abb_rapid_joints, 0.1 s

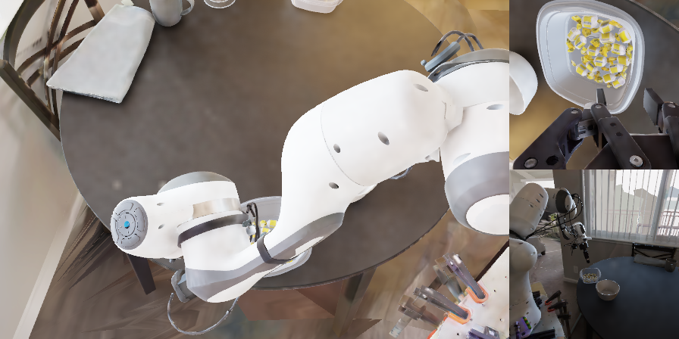R joints 33 44 7 -92 -31 114 80, 526 308 118, 1 -49 -87, 38 81 -45, 44. Camera 163 580 1082, 38 -37 -85, -69 -72 0
MoveAbsJ [32.7,44.4,7.4,-91.7,-31.4,114.3,80.3], vmax, fine, tool0;
g_MoveTo 44.0;

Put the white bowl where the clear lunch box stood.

MoveAbsJ [27.9,36.6,7.5,-105.3,-32.7,123.2,74.1], vmax, fine, tool0;
g_MoveTo 43.7;
